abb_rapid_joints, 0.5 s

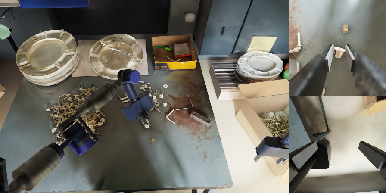R joints 119 -70 -68 -105 12 139 -4, 420 -464 117, 1 1 -100, 1 -100 -1, 90. L joints 24 90 -52 -31 -66 91 103, 576 100 49, -30 -41 -86, -70 71 -10, 24. Camera -71 23 1086, 63 9 -77, 13 -99 0
T_ROB_R: MoveAbsJ [118.9,-69.6,-68.1,-104.7,12.5,138.8,-4.3], vmax, fine, tool0;
T_ROB_R: g_MoveTo 89.7;
T_ROB_L: MoveAbsJ [24.3,90.0,-52.4,-31.0,-65.7,90.9,103.1], vmax, fine, tool0;
T_ROB_L: g_MoveTo 24.0;

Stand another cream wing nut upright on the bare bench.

T_ROB_L: MoveAbsJ [34.5,83.4,-51.8,-57.5,-60.2,87.5,105.3], vmax, fine, tool0;
T_ROB_L: g_MoveTo 21.0;
